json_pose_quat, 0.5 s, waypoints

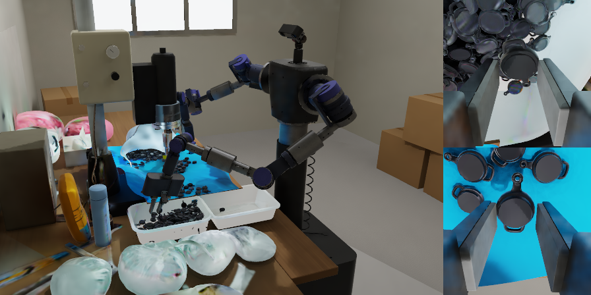R 386 -337 150, -13 1 -99, -9 -100 1, 25. L 695 208 121, 29 -17 -94, 95 19 26, 25. Camera 935 1678 930, -32 -88 -34, -94 34 0
{"right": {"position": [0.386, -0.337, 0.150], "rotation": [0.000, -0.997, 0.044, 0.066], "gripper": 0.025}, "left": {"position": [0.695, 0.208, 0.121], "rotation": [0.170, 0.635, 0.753, 0.029], "gripper": 0.025}}

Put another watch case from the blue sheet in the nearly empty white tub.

{"right": {"position": [0.385, -0.319, 0.147], "rotation": [0.005, -0.996, 0.060, 0.062], "gripper": 0.014}, "left": {"position": [0.698, 0.210, 0.121], "rotation": [0.170, 0.634, 0.754, 0.030], "gripper": 0.015}}
